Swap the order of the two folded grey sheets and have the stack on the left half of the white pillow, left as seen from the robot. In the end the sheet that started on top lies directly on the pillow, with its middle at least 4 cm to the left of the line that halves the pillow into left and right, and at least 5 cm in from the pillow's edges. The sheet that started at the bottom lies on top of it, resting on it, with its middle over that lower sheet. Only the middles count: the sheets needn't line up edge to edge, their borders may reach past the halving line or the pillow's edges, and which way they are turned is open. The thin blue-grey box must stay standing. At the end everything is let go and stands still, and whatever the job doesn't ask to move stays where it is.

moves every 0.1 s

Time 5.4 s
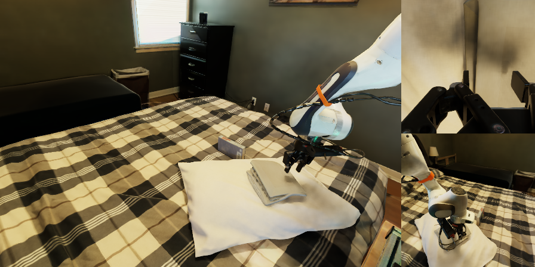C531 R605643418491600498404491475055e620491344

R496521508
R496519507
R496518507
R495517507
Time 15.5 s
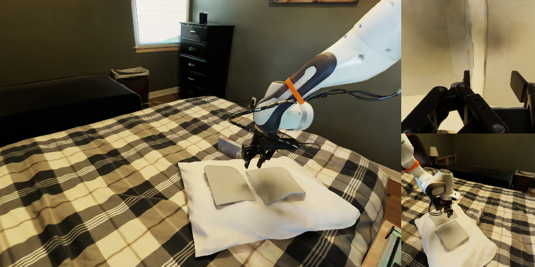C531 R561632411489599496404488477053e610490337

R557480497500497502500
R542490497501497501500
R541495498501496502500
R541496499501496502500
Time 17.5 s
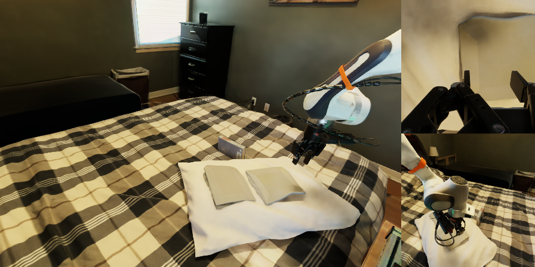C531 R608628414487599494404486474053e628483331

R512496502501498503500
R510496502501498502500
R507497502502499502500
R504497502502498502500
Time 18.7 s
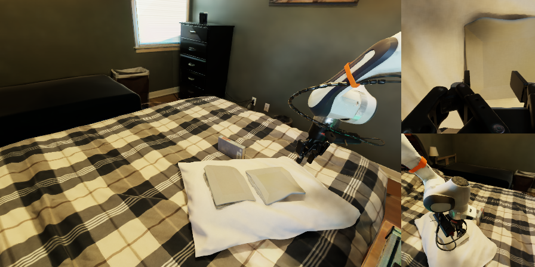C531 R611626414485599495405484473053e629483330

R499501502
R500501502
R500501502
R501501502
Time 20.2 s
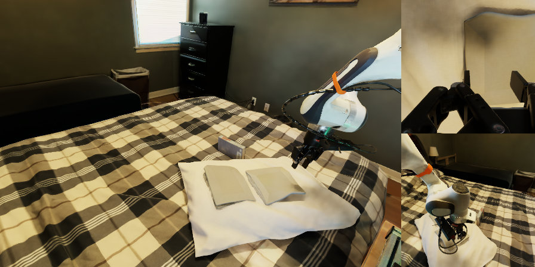C531 R609636415485599496406484471053e625487337

R497544518499496499500
R497541516499497499500
R498530514
R497525512
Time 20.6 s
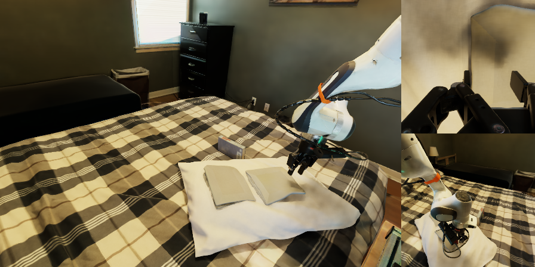C531 R609646417486599494406485469053e621492346

R498522511
R498520510
R498519509
R498517508
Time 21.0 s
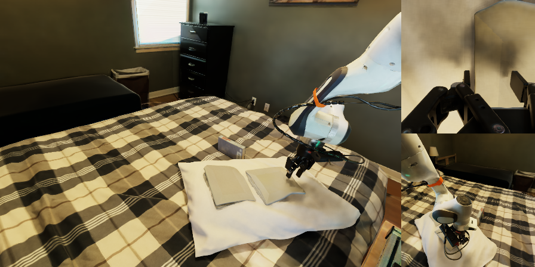C531 R609650418486599494406485469053e620495350

R498515508
R498515507
R498515507
R498514507
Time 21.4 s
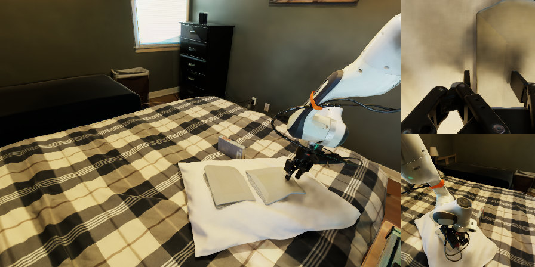C531 R608653418486599494406485469053e620497352

R498512507
R498509507
R498508507
R498508506
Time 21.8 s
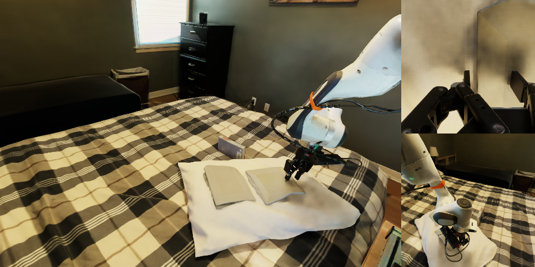C531 R608654419486599495406485469053e620498353

R498508506
R499508505
R499507504
R500505503
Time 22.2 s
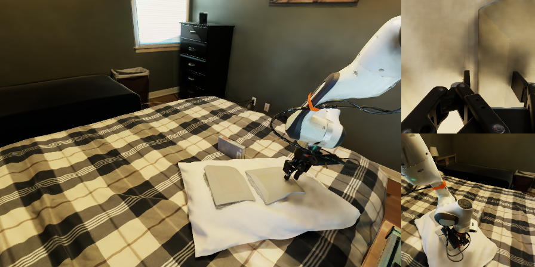C531 R608655420486599495407485468053e619499354

R500503502
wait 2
R501502499
R501501498
R501501498
R501501498
R501501498
R501501498
R501501498
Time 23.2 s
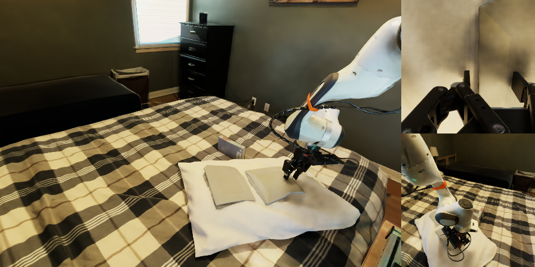C531 R608656421486599495407485468053e619499354

R501502498500500500460
R501502498500500500460
R502502497500500500460
R505503497500500500460
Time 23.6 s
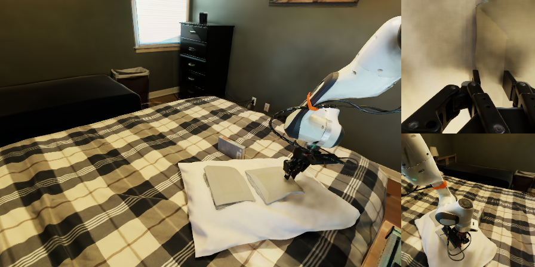C531 R607655421485599496407484467031e619499354

R504504495499500499467
R503505494499500499471
R503505494499500499471
R503505494499500499471
R503505494
R503505494
R503505494
R503505494
R503505494
R503505494
R503505494
R503505494
R503505494
R503496494498500500490
R503487494498500501490
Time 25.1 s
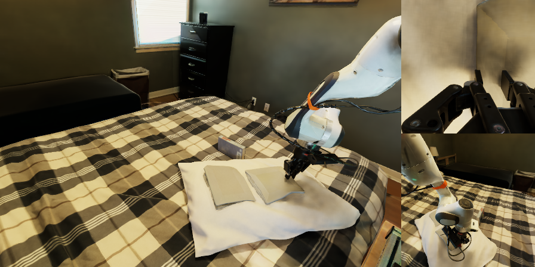C531 R607655422484599496407484467028e620499354

R497469494497500503490
R492452493497500505490
R478451490497500504490
R466453488497501503490
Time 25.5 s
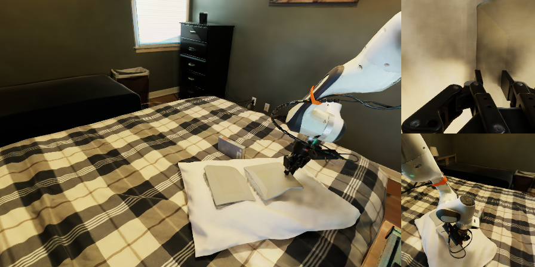C531 R604649423481598495408481467028e620496351

R456459484497502501490
R464470482497501500490
R463478481497501500490
R462483481497502499490
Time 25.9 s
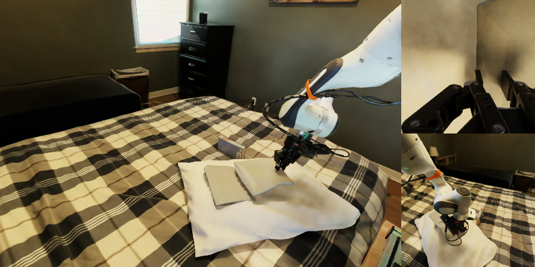C531 R592644421480598495408479467028e618494347

R459485482497502499490
R466485485498502499490
R464485487
R463486489499502499490
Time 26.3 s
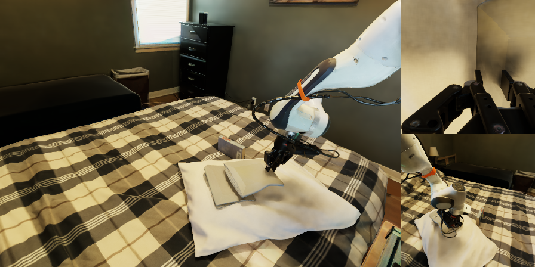C531 R580643418479598494408478467028e615494346

R458487491499503499490
R467489492499503498490
R465493493499502498490
R467496493499502497490
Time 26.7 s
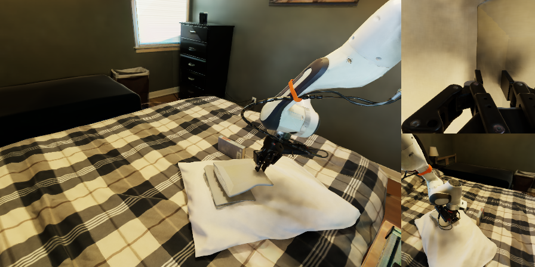C531 R568642416479597493408478468028e611495345

R468497494500502497490
R476496495500502497490
R482500496500502497490
R488503498500502497490
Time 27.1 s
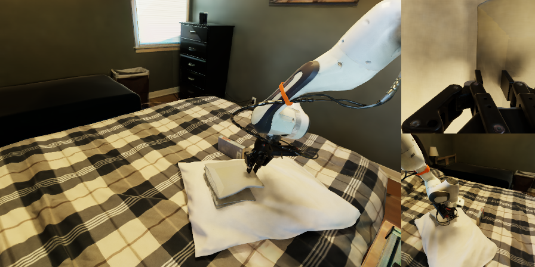C531 R560644415480598493408478468028e607497345

R491504498501502497490
R492504499501502497490
R492502498501502497490
R494501498501502497490
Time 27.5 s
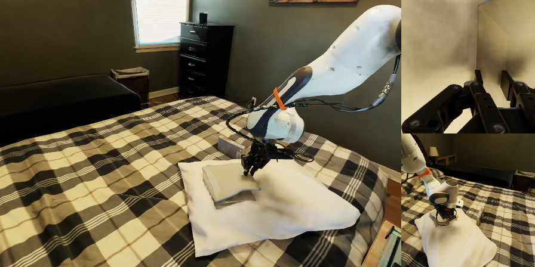C531 R558647415481598493407479469028e605499347

R496500498501501497490
R498500499
R499501498
R500499498
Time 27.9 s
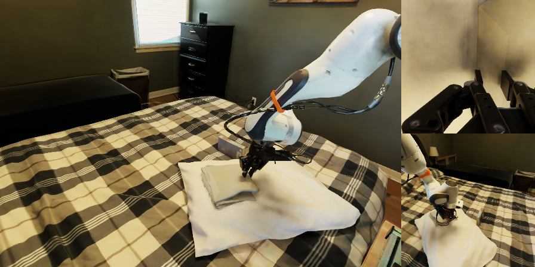C531 R557649415481598494407480468028e604500348

R500498498
R500498498
R500498498
R500497497
R500497497
R500497497
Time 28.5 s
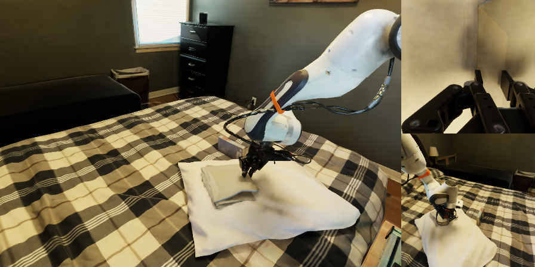C531 R557649415482598494407481468028e603501348

R501497497
R501498497
R502498497
R502498497
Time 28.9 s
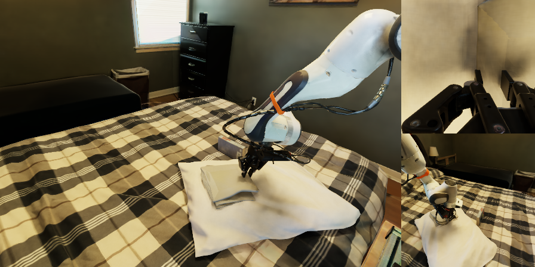C531 R556649415483598494407482469028e603501348

R502498497
R503498497
R503498497
R503498498499500500540
